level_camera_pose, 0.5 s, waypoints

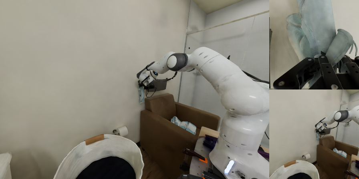R 81 227 1155, -37 58 73, -89 1 -46, 18. Camera 446, 0 22 98, 100 -1 0
R520557539463558573411501454018

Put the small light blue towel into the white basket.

R511551531462558572411500454000
